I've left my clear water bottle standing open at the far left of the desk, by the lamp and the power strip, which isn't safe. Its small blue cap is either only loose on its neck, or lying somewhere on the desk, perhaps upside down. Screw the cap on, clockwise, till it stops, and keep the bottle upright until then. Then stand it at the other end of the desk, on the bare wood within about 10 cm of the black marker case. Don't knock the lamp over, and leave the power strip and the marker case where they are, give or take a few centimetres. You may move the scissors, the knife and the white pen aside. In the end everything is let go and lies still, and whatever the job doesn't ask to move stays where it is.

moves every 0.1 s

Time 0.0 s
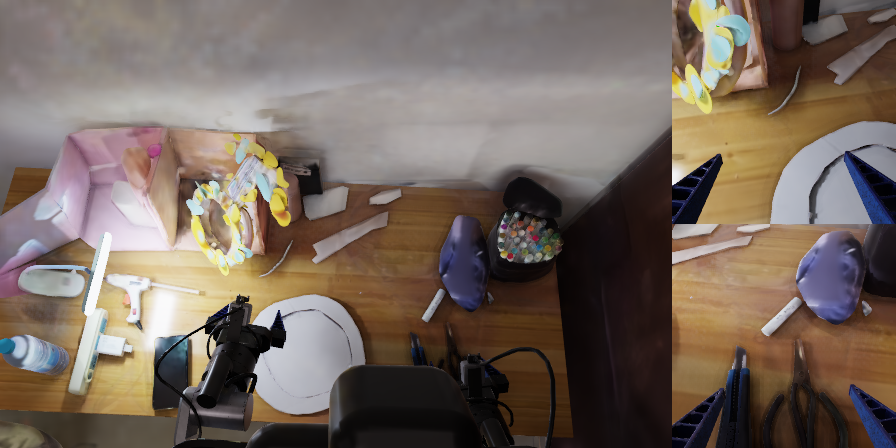C568 R572804302490559580599499512104e585738185 L463802331515556581598500481104e447761209

L488498496502497500500
L475495492504494501500
L456493486505489502500
L445489482507486501500e488477471
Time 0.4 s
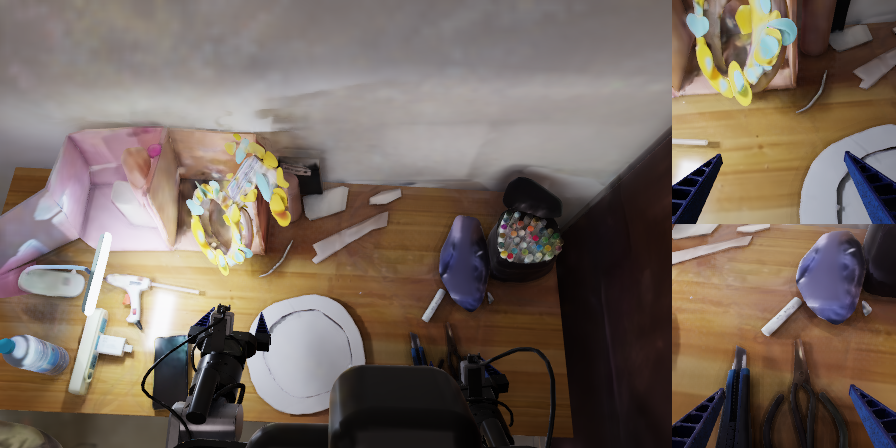C568 R572804302490559580599499512104e585738185 L450799327505551586600501493104e448757202

L438489479508485501500e487474470
L437489477508486503500
L435491476507485502500
L435492475506485502500
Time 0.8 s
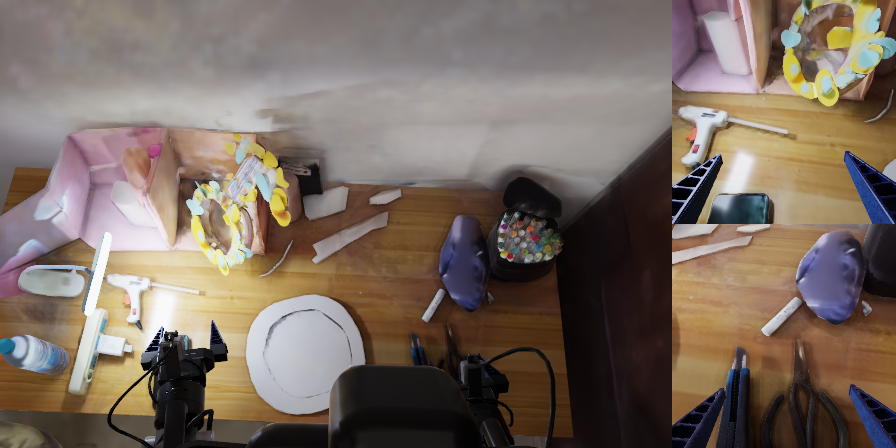C568 R572804302490559580599499512104e585738185 L424794319485539591599503515104e446748192

L436491474506486502500
L436491474506486501500
L436491472505487501500
L436491471505488501500
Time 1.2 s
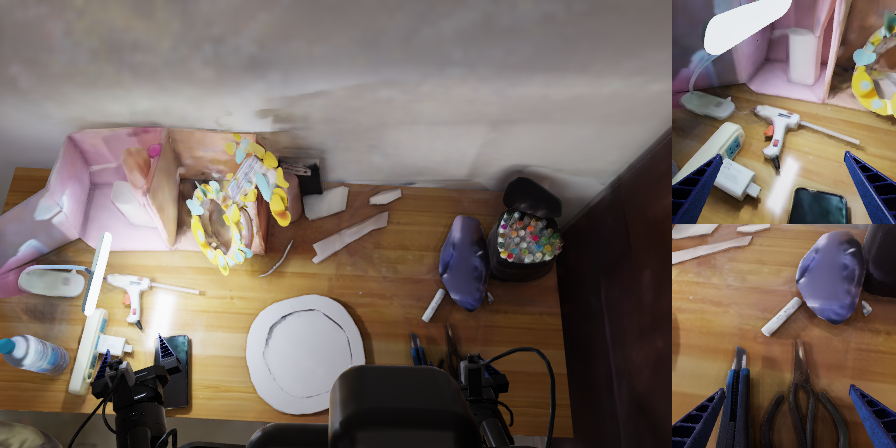C568 R572804302490559580599499512104e585738185 L399789308468531590594501534104e446742188

L437492469503490501500
L438493468502491501500
L439492466501492501500
L440493465500492500500
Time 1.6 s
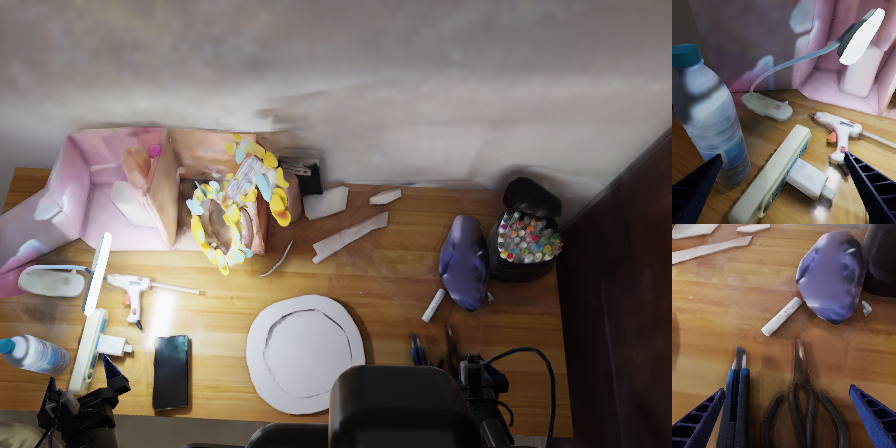C568 R572804302490559580599499512104e585738185 L374785295456527586589500545104e438735186

L443495474499493500500
L446497485499495500500
L463499502
L478502514
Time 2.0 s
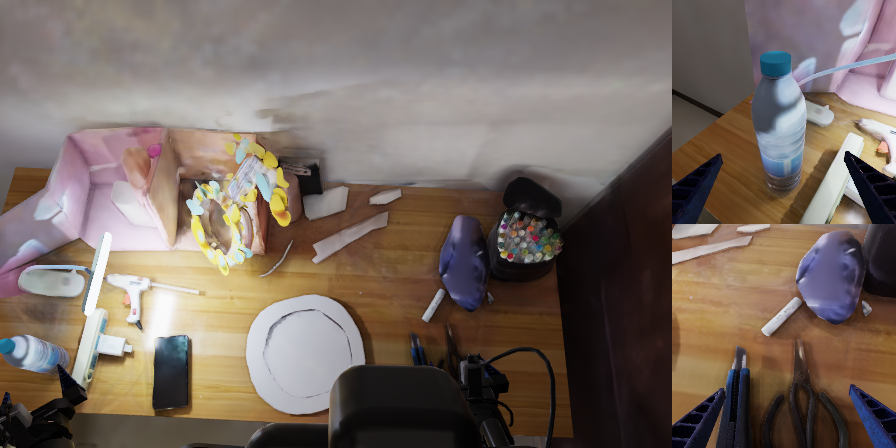C568 R572804302490559580599499512104e585738185 L356785291452528583586500550104e428731188

L492502512
L497500503
hold
hold
L494503506503499502500
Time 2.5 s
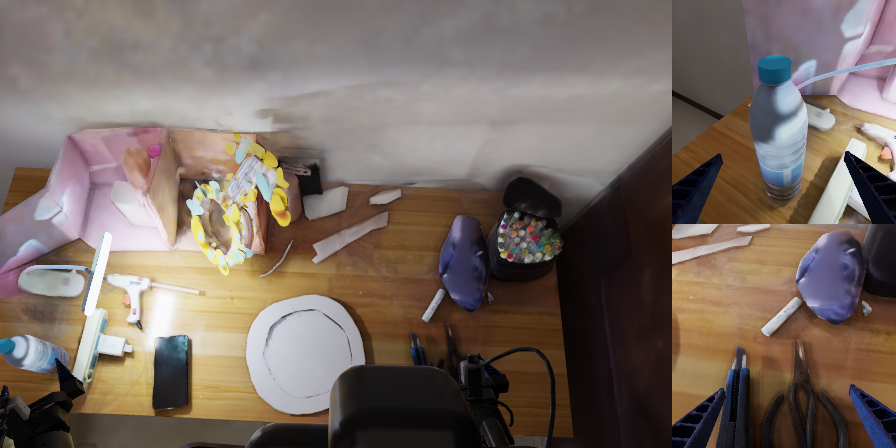C568 R572804302490559580599499512104e585738185 L354785294451527583586500550104e426734191

L490506512505499503500
L487511520508500504500
L485513524510500506500
L485515524509500505489
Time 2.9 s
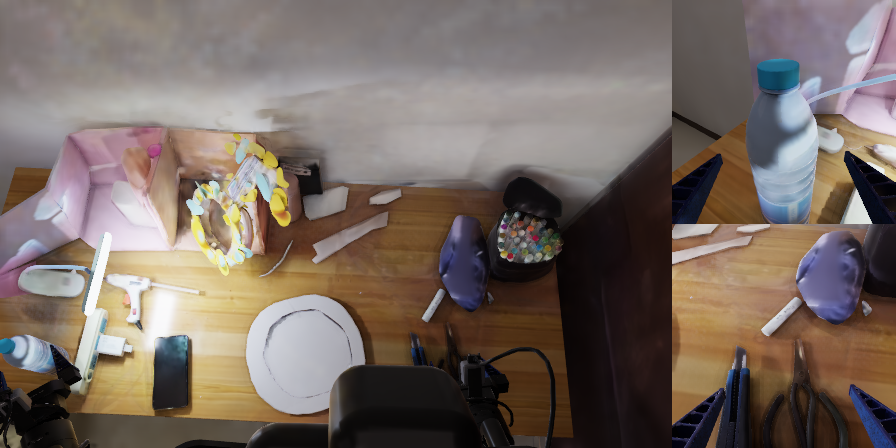C568 R572804302490559580599499512104e585738185 L349789302450513585586500551101e424743200

L486514523508500504489
L489510518506500504490
L493508513504500503495
L496505506502500501460
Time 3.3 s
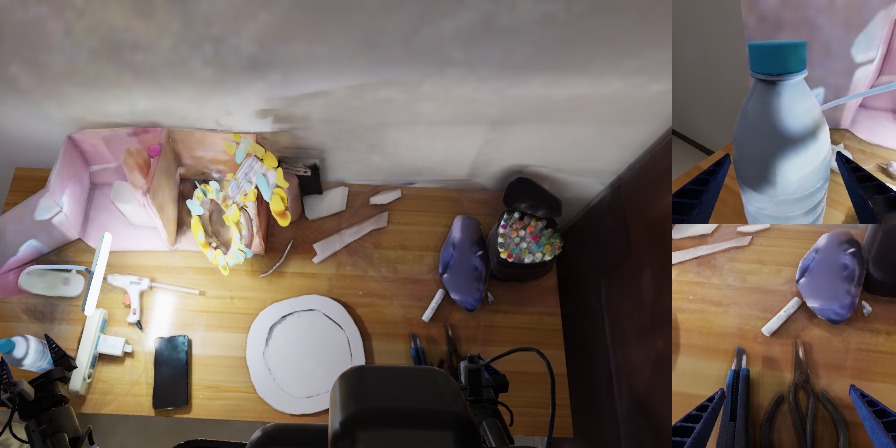C568 R572804302490559580599499512104e585738185 L345792308449504586586500551082e422750210

L499502502500500500460
L500500501500500500460
L500500501500500500460
L500499501500500500460
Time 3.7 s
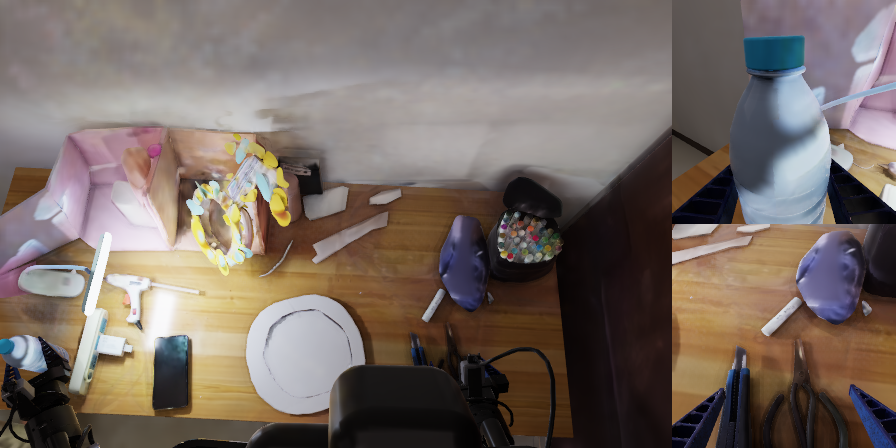C568 R572804302490559580599499512104e585738185 L344793308449504586586500551062e421750211

L500499501500500500460
hold
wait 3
L500488500
L500477500
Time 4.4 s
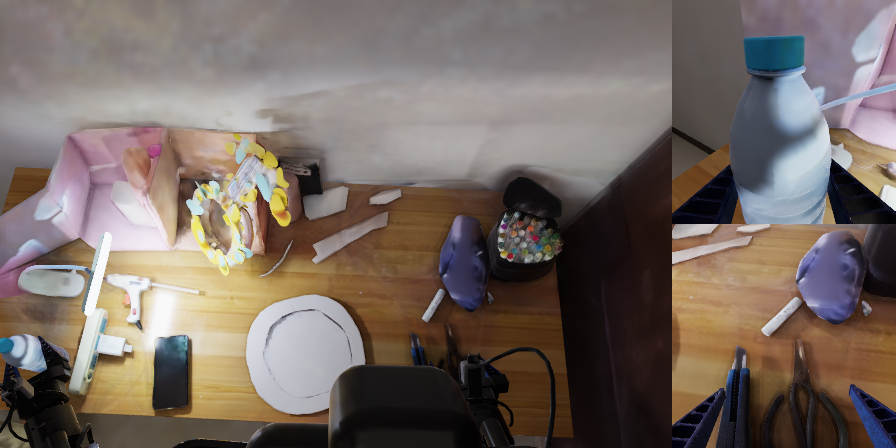C568 R572804302490559580599499512104e585738185 L344791308449505586586500551062e422749209

L500465500
L502460500
L513459496
L523459492
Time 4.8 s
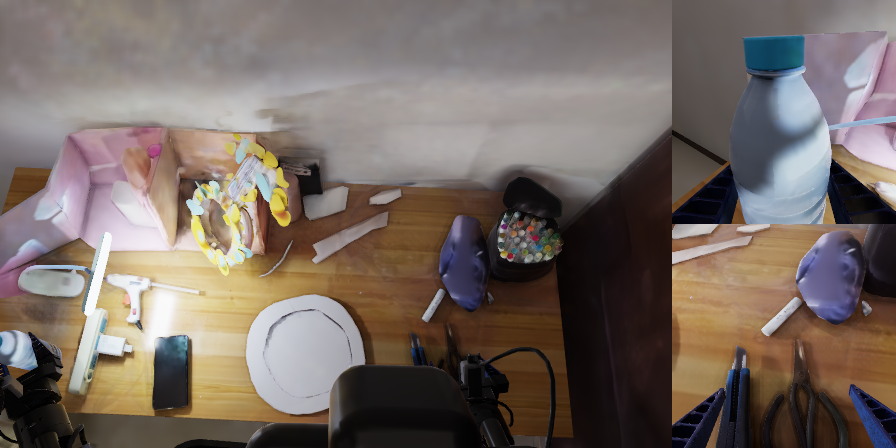C568 R572804302490559580599499512104e585738185 L348777307449505586586500551062e424744201

L541472491501506501490
L554482492501511501490
L562497493500514500490
L566501496501516500490
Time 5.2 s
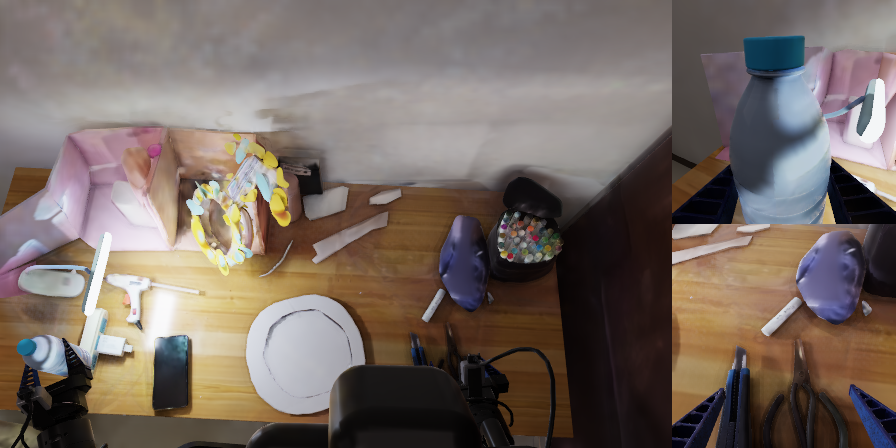C568 R572804302490559580599499512104e585738185 L370771304463504593593500537062e430737190

L567504496500517500490
L567504496500518500490
L568504497500518500490
L568504498500518500490
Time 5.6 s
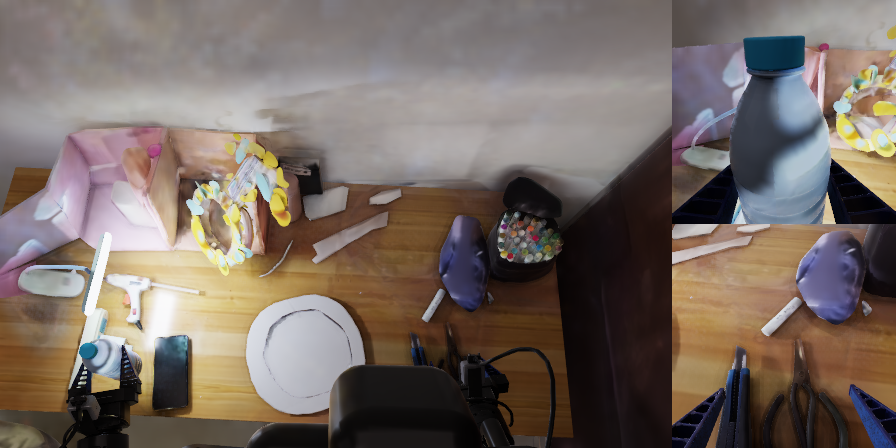C568 R572804302490559580599499512104e587739186 L398774304488504599599500512062e430729186

R491495508502493499500 L568504500501518500490
R482489516504487499500e536504516 L567504501501518500490
R470481527506478498500e557507534 L567504503500518499490
R461475535508470497500 L568504504500518499490
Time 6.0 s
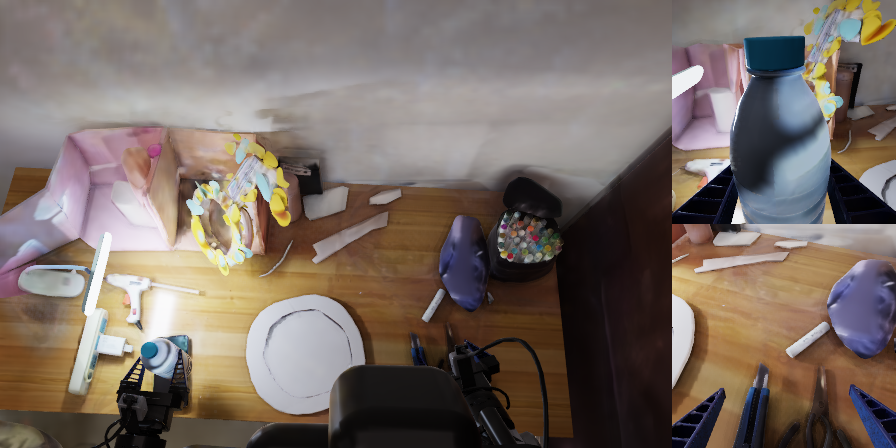C568 R562799310472555579593496536104e602740196 L426777304513505599599500487062e426726187

R457470540510467497500 L569503506501519499490
R456470540510466497500 L568502507502519499490
R456468535508464493495 L568502508502519499490
R457467531507464488495 L568503509501519499490
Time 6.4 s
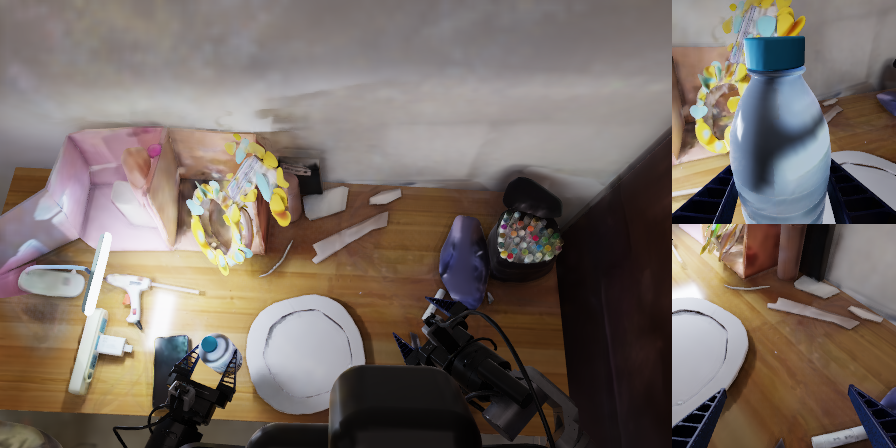C568 R543786324439550561563485576101e627734233 L453780308540505592592500460062e419730193

R461466520504465483488 L568503510501520499490
R465466511501467479490 L568503510501520499490
R469464502500469475483 L567503510501520499490
R472464496499471473487 L567503510501520499490
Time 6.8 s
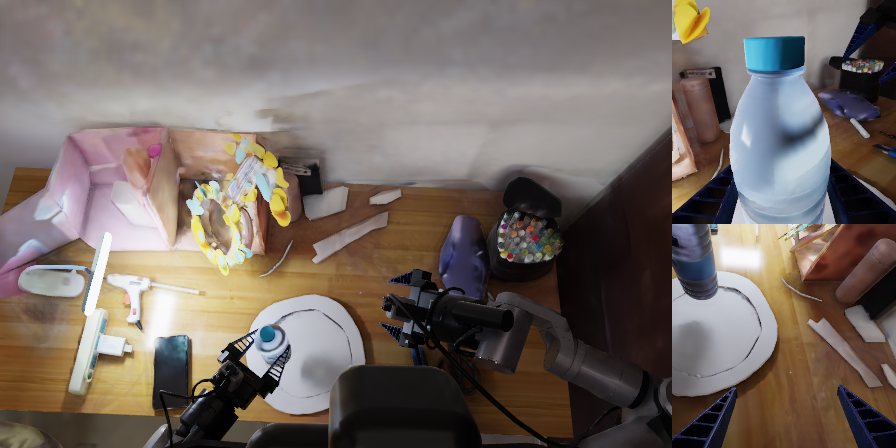C568 R529774325437572529514474596082e627718271 L481782312564504577577500436062e412739209

R472464493499472473481 L566504510501519500490
R472464494499473473487 L567504510501519500490
R472465491497477471482 L560504508501518499490
R472466489496480468488 L552503507501516500490
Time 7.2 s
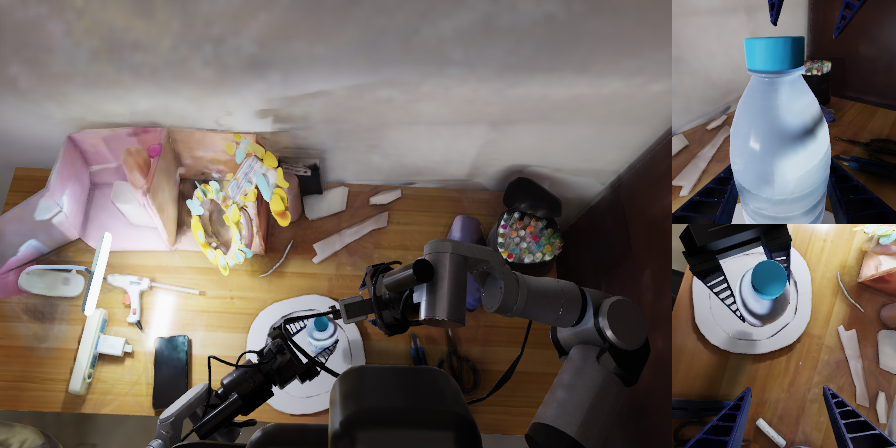C568 R518760320466594505468484593058e601707300 L507784316581504558558500419062e410748230

R477478487494497470491 L537503505500511500490
R483489486495515473500 L526501504501508500490
R489503490497514482500e449471507 L513501502500504500490
R491511495499508491500e473478501 L504499501
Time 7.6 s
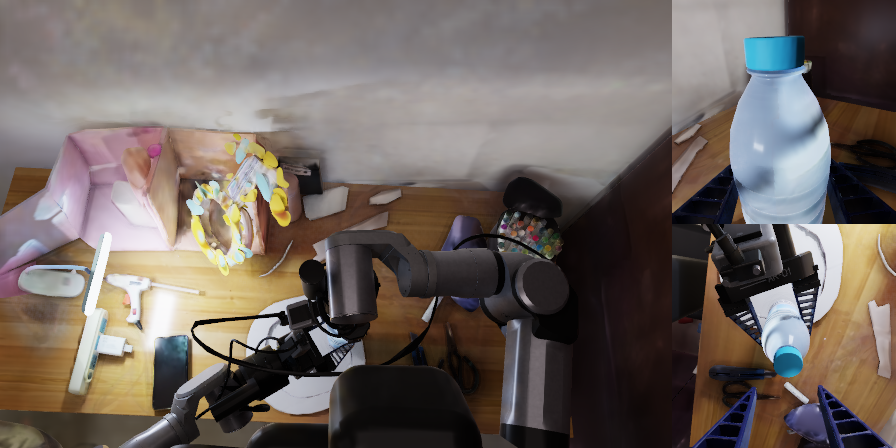C568 R512757315497600500477499597052e573694310 L515785318586504550550500414062e411751241

R498509501500504496500
R499503500
hold
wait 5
R500507500500500500495
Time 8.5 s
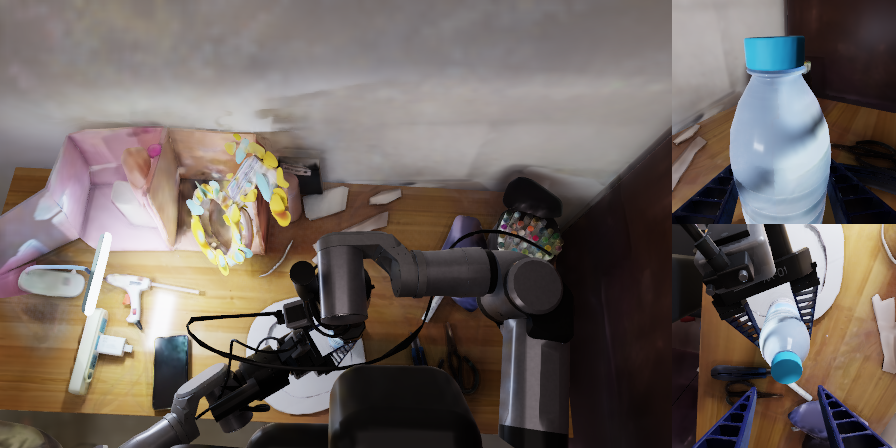C568 R511759315499600500479500598051e571693309 L516785318586504550550500413062e411751241

R499514500500500500495
R499518499500500499494
R499517499e498494499
R500510499499500500460e500491499
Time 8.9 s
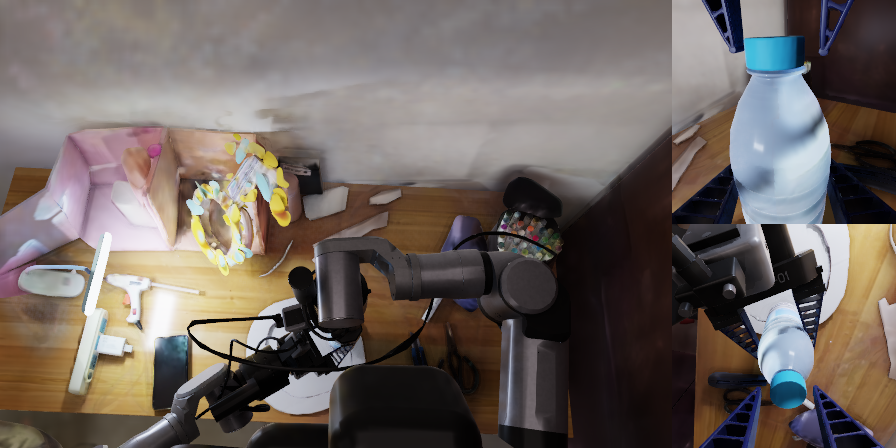C568 R511766315500600500479500598037e570693310 L516785318586504550550500413062e411751241

R502502502500500499460
R500500500500500500470
R500500500501500500471
R500500500501500500471
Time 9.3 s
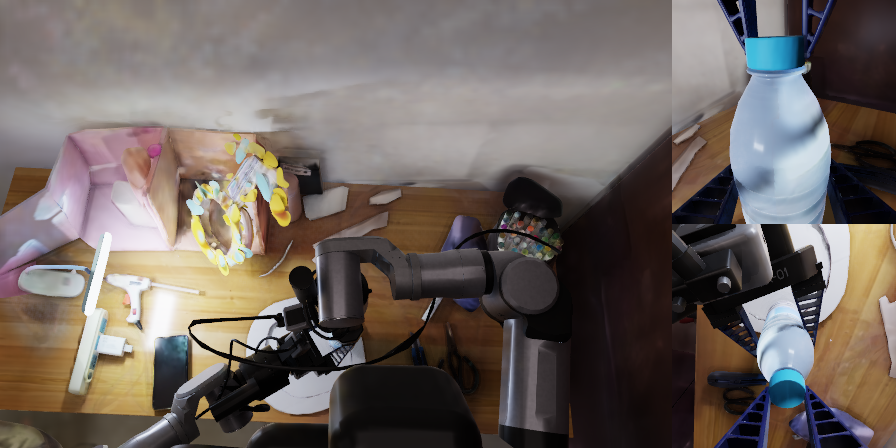C568 R511766315500600500479500598029e571692309 L515785318586504550550500413062e411751241

R500500501500500500471
hold
hold
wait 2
R500500500500512500490
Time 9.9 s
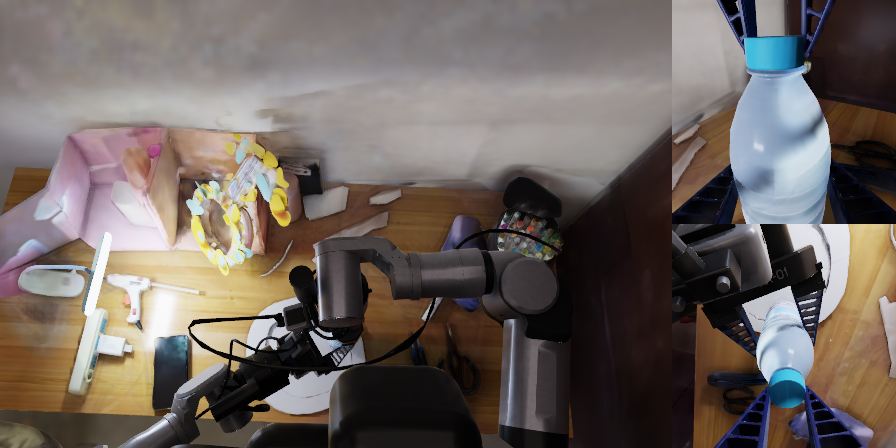C568 R511766315500600500483500599029e571692309 L515785318586504550550500413062e411751241

R500501500500524500490
R500501500500531500490
R500501500500536500490
R500500500500537500490
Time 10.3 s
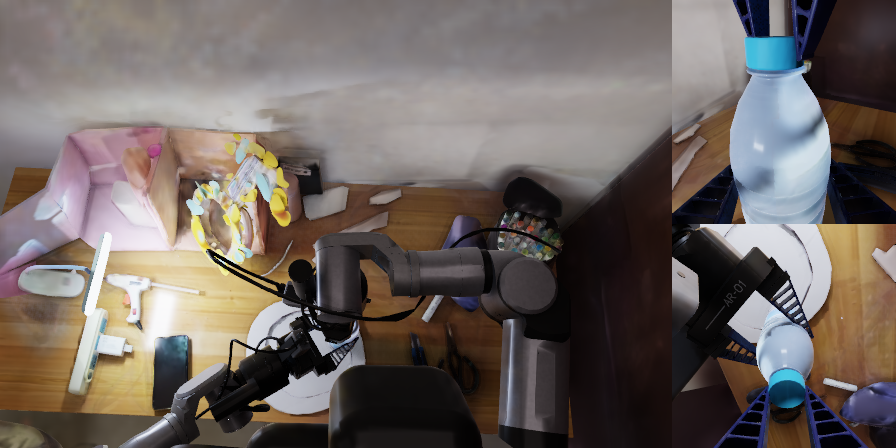C568 R511766315500600500531500595029e570692309 L515785318586504550550500414062e411751241

R500500500500537500490e500492499
R500500500500537500490e500492499
R500500500500536500490
R500500500500534500490
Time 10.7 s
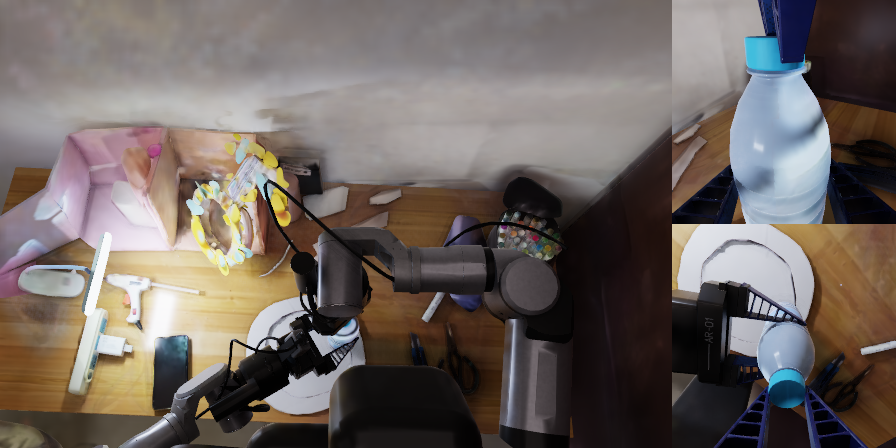C568 R511766314500600500577500564029e571690309 L515785318586504550550500413062e411751241

R500500501500533500490
R500500501500532500490
R499500501500532500490
R500500502500518500490
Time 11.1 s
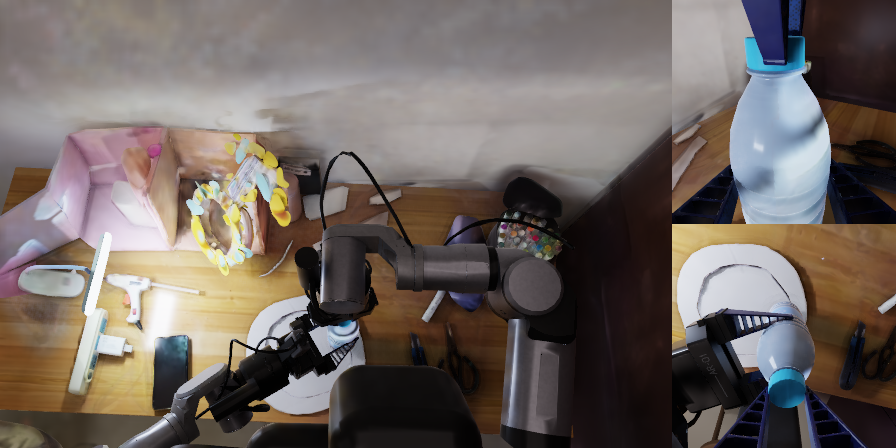C568 R510766314501600500597499525029e572689309 L515785318586504550550500413062e411751241

R500500501500504501490
hold
hold
hold
hold
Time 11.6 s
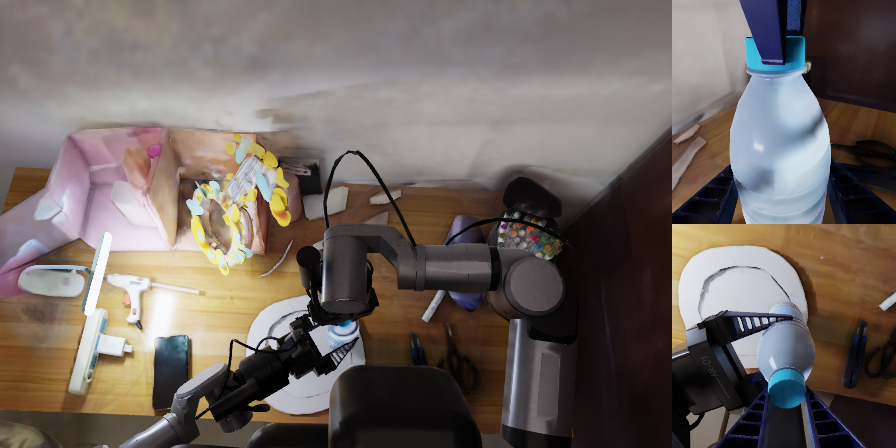C568 R510766314500600500597500524029e572689309 L515785318586504550550500413062e411751241

L500500500500500500540
L500500499500500500540
L500501500500500500535
L498504501500500501515
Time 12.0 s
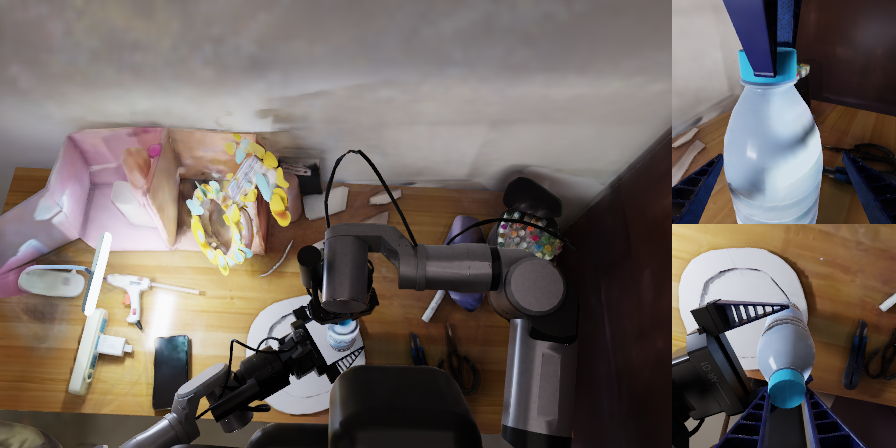C568 R510766315500600500597500523029e572689309 L516784317587503550550500413102e411751241

L498504501
L499503500
L499502500
hold
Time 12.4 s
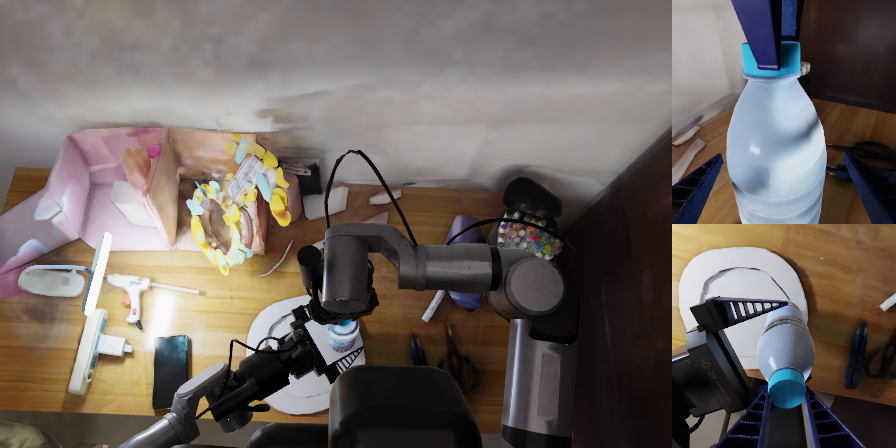C568 R510766314500600500597500523029e573689309 L516785317587503550550500413103e410750241

R509496505 L492500495
R519492511 L484500491
R535490514 L476499487
R545489512 L473498485
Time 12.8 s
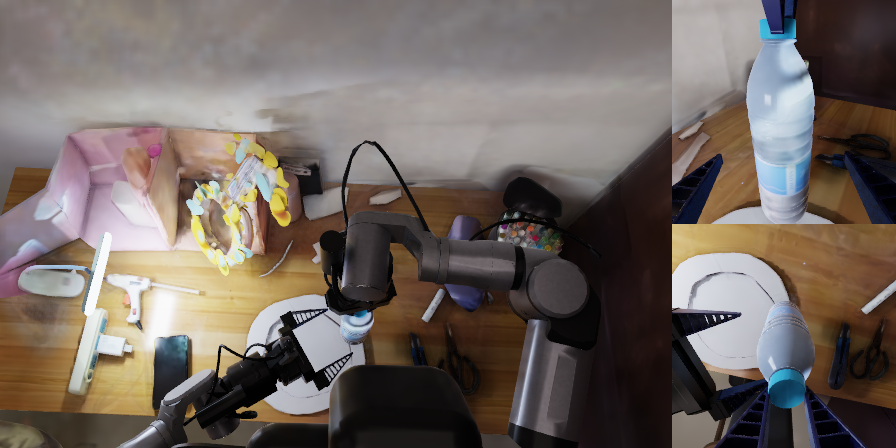C568 R521763319500600500597500523029e582688307 L508785313587504549549500413103e407747237

R556493506 L477498487
R560497499 L483498490
R564499494 L492498495
R564499493 L498499499
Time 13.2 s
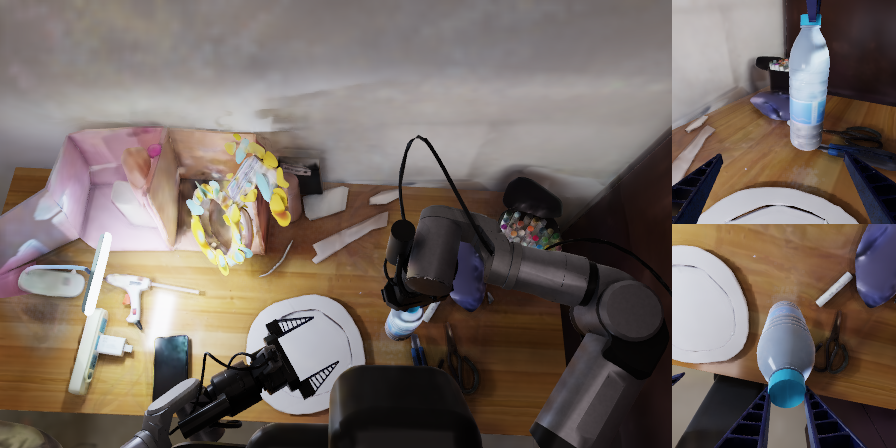C568 R547761320500600500597500523029e604686298 L503785310587504550550500413103e404743233

R564500493 L500498500
R563500493 L500498500
R563500494 L500498500
R563500495 L500498500
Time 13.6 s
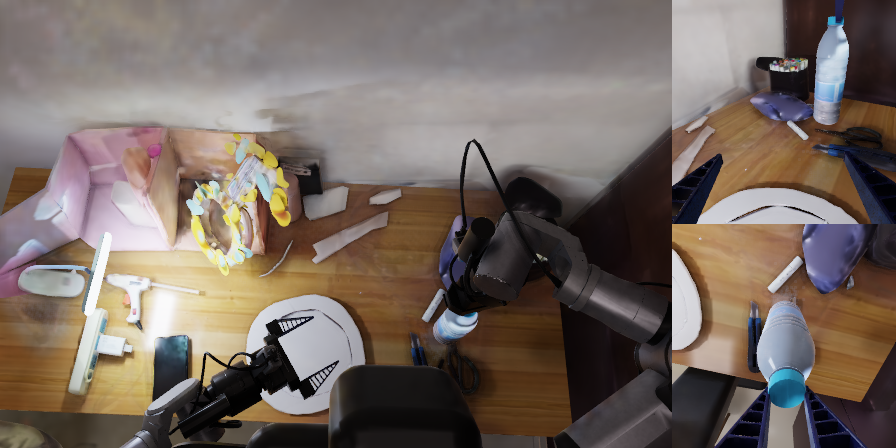C568 R574761318500600500597500524029e622684283 L503785310587504550550500413103e404743233

R562501499e527501462
R561501503e520502467
R560502512
R559503519
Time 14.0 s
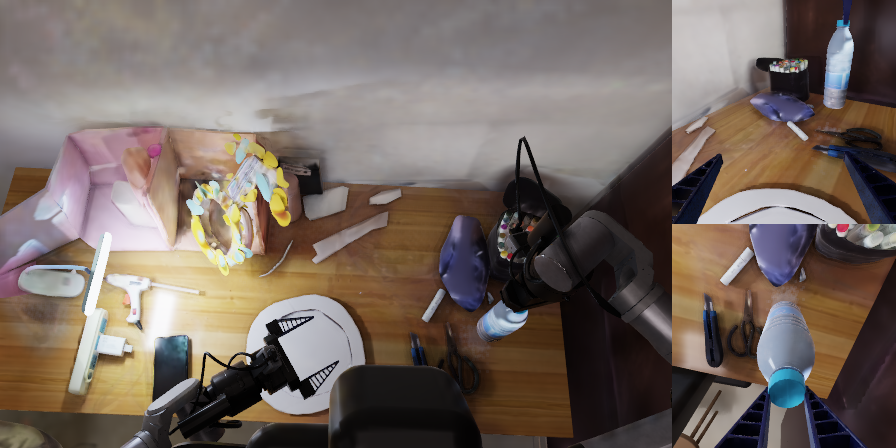C568 R599761321499600500597501525029e629684271 L503784310587504550550500413103e404743233

R553505528
R548506534
R537513532
R531519526
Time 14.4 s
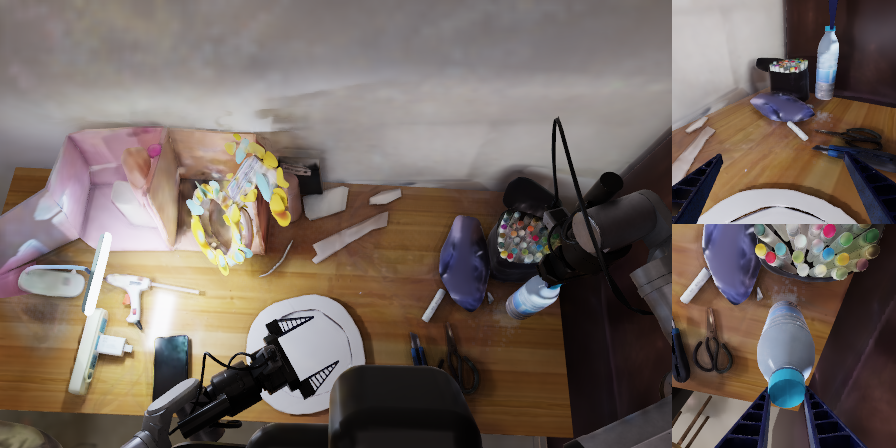C568 R616765334499600500597501524029e628688275 L503784310587504550550500413103e404743233

R516522513
R506522503
R501518499
R501513499
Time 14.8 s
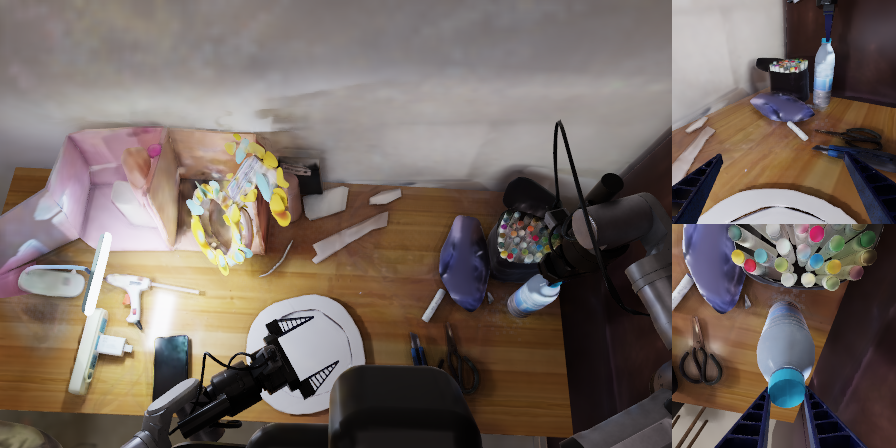C568 R619772336499600500597501523029e627691277 L503784310587504550550500413103e404743233

R500506500
R501502500
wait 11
R500501499500500499527
R500501499500500499527
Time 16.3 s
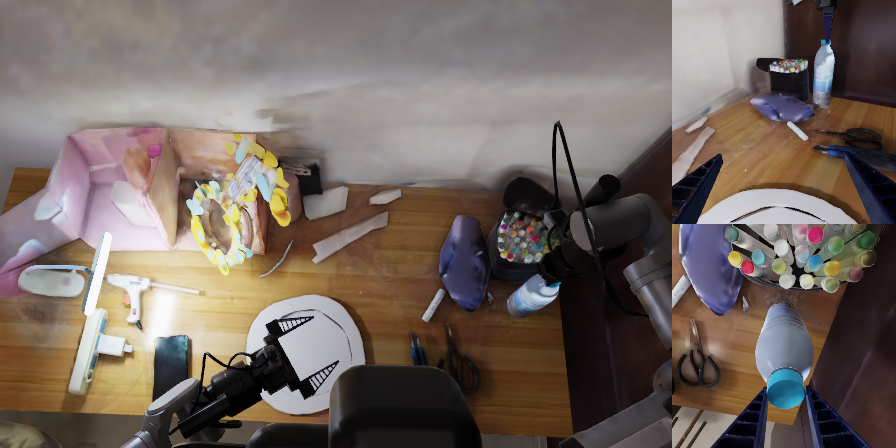C568 R619773336500600500597500523042e627692277 L503784310587504550550500413103e404743233

R499501499499500500522
hold
hold
hold
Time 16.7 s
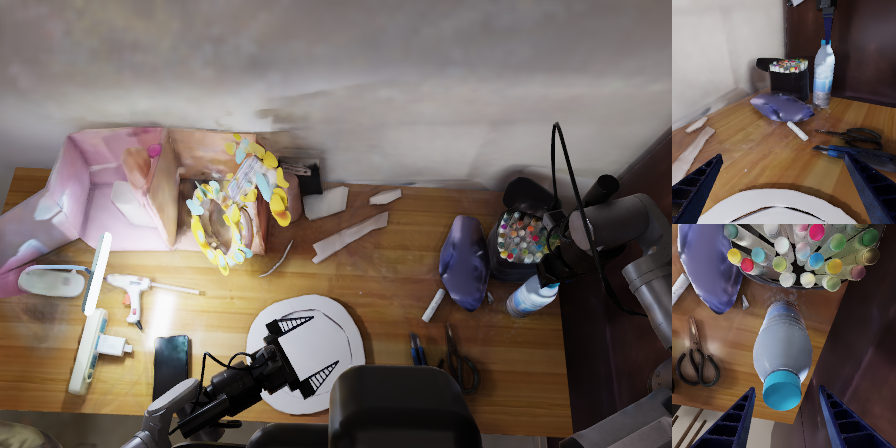C568 R619774336500600500597500523054e627692278 L503784310587504550550500413103e404743233

hold
R500490500
R500481500
R500472502
R500467502
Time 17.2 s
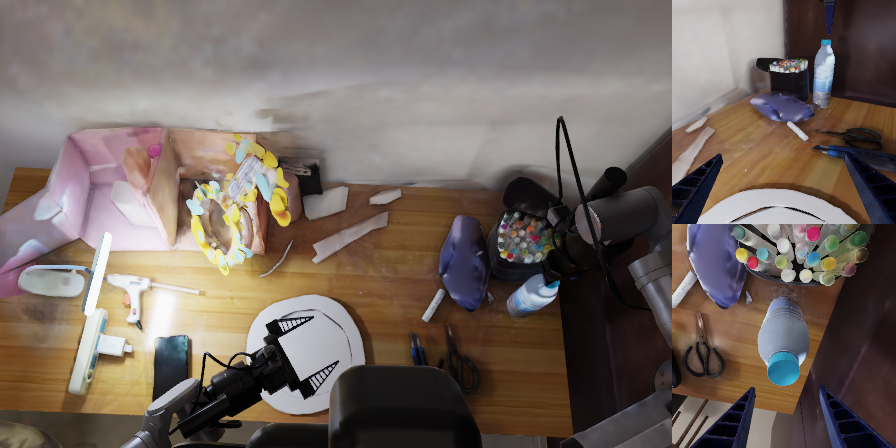C568 R619765336500600499597500523054e627689277 L503784310587504550550500413103e404743233

R500472502
R500480502
R500491501
R500497501
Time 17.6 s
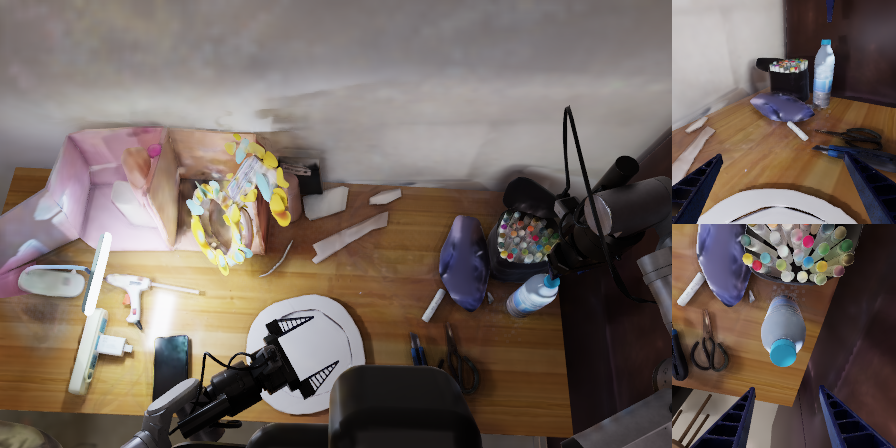C568 R619759336500600500597500523054e627687277 L503784310587504550550500413103e404743233

hold
hold
hold
hold
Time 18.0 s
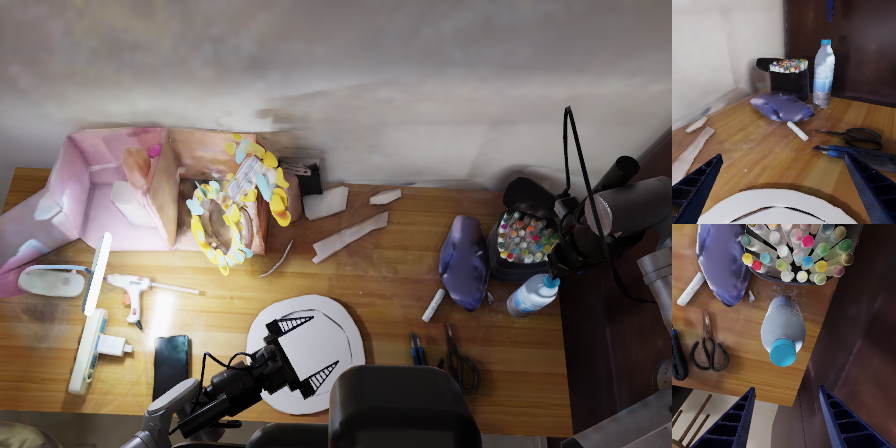C568 R619758336500600500597500523054e627687277 L503784310587504550550500413103e404743233

hold
hold
hold
hold
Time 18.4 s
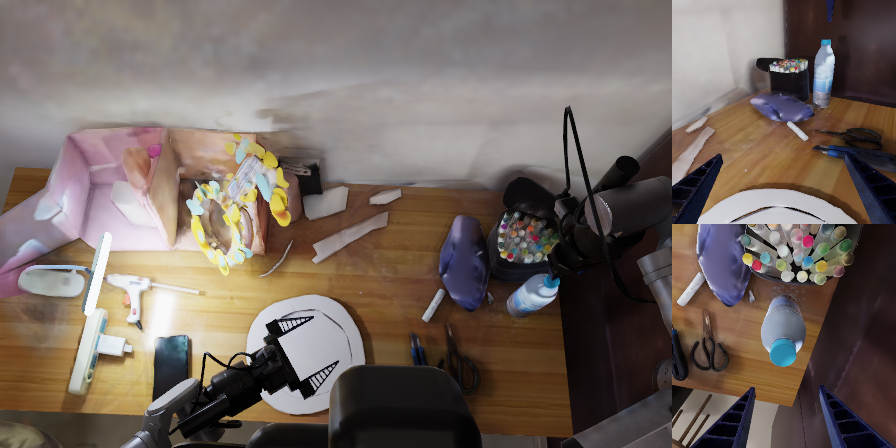C568 R619758336500600500597500523054e627687277 L503784310587504550550500413103e404743233

hold
hold
hold
hold
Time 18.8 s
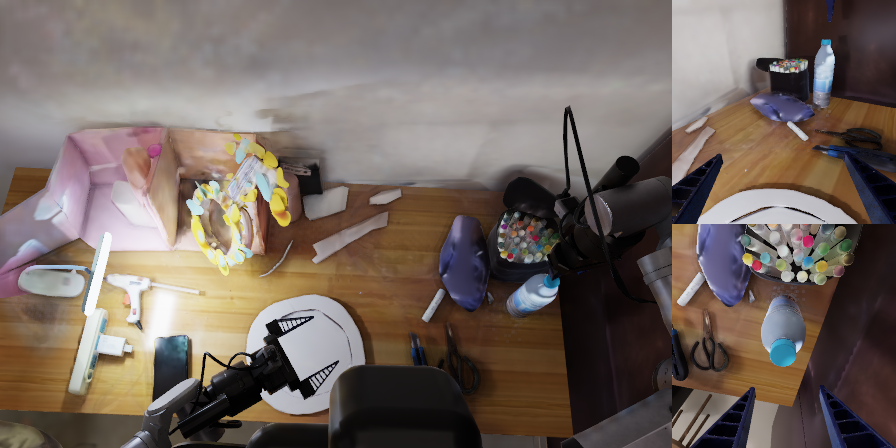C568 R619758336500600500597500523054e627687277 L503784310587504550550500413103e404743233

done
